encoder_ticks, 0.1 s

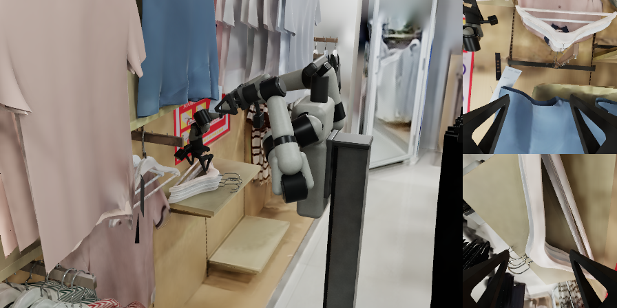R joints -74 13 -83 -56 22 56 -54, 528 -144 134, -1 -14 -99, 92 -38 5, 89. L joints 27 70 125 -142 31 -60 -88, 246 222 521, 90 -2 -43, -1 100 -8, 89. Camera -392 1670 929, 37 -87 -34, -92 -39 0
1210,2193,1105,1414,2294,2681,1431,89,2357,2840,3476,428,2401,1368,1042,89

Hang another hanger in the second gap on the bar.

1210,2195,1104,1403,2294,2682,1446,90,2357,2840,3476,428,2401,1368,1042,89
